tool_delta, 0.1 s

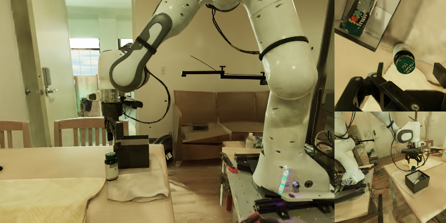R -206 299 720, -2 100 0, 55 2 -83, 83. Camera 447, 0 23 97, 100 0 0

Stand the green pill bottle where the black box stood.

R488502498498502495500
